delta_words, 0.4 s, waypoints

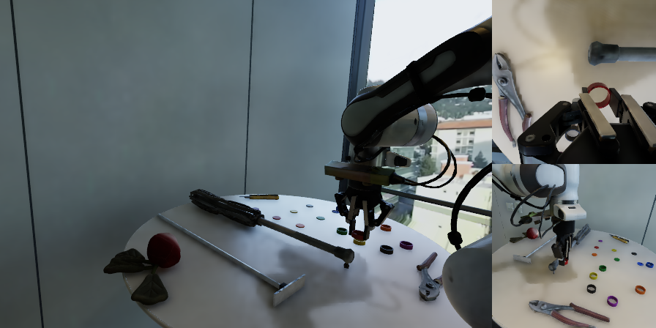R 291 267 634, 0 100 0, -70 0 71, 33. Camera 347, 1 16 99, 100 -4 0

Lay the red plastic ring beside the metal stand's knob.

R down 39 away 2 tipaway 0 close 33
